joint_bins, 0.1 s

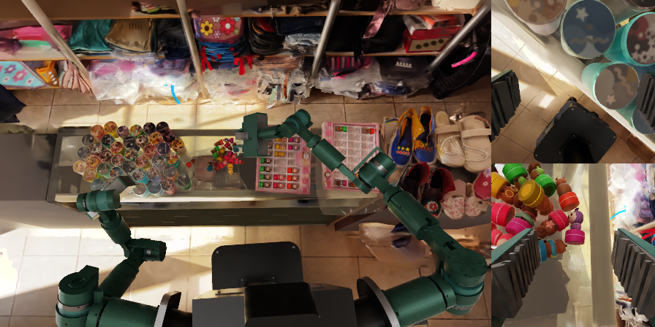R joints -36 92 54 -43 45 58 -55, 558 54 69, 25 53 -81, 96 -6 26, 49. L joints 53 92 -99 -121 13 140 -36, 363 466 108, 29 -1 -96, 60 -78 19, 80. Camera 78 45 1272, 30 -1 -95, -6 -100 -1

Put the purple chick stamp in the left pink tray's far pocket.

129 128 129 133 128 127 126 88 128 128 128 128 128 128 128 255
